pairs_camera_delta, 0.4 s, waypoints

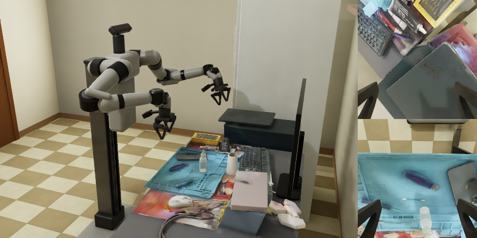R -64 69 1730, 2 93 36, 33 -34 88, 89. L 253 -102 2093, 21 97 -14, -35 20 92, 89. Camera 843, 0 -94 -34

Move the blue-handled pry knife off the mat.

L: position x=-15 y=+120 z=-90 rotation rx=+6.3 ry=+4.0 rz=+11.7 grip=-1
